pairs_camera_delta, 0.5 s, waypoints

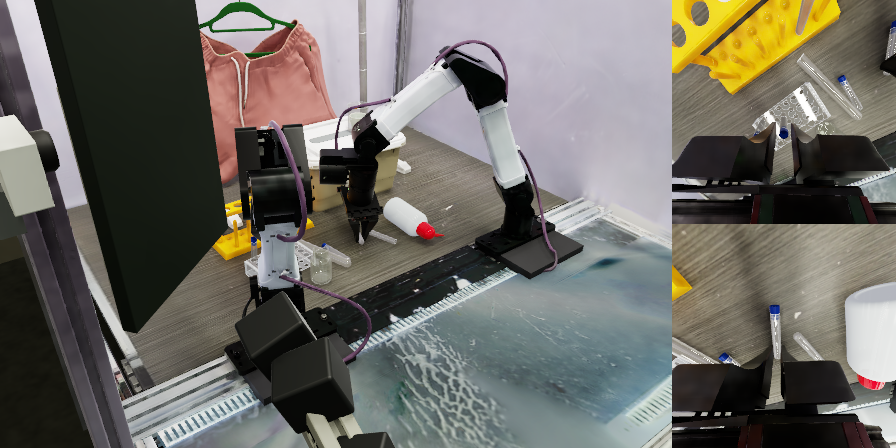R 55 23 1323, -6 63 78, 98 -13 18, 12. L -132 32 1196, -5 45 89, 100 -4 7, 24. Camera 723, 0 -85 -52

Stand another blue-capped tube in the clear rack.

R: position x=+2 y=-6 z=-5 rotation rx=-0.5 ry=+0.2 rz=-0.3 grip=-11 | L: position x=+2 y=-12 z=-18 rotation rx=-1.6 ry=+0.4 rz=-0.5 grip=+1
